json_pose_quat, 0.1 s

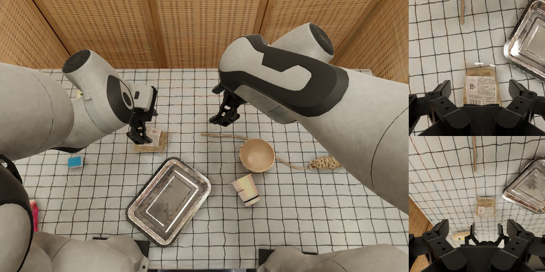R 413 -2 232, 2 54 -84, -100 3 0, 85. L 388 187 114, -1 -30 -95, -100 5 -1, 85. Camera 62 5 866, 38 2 -93, 7 -100 1
{"right": {"position": [0.413, -0.002, 0.232], "rotation": [0.203, -0.667, 0.689, 0.195], "gripper": 0.085}, "left": {"position": [0.388, 0.187, 0.114], "rotation": [0.109, 0.681, -0.716, 0.109], "gripper": 0.085}}

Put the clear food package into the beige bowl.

{"right": {"rotation": [0.203, -0.667, 0.690, 0.195]}, "left": {"position": [0.387, 0.203, 0.092], "rotation": [0.077, 0.692, -0.714, 0.073]}}
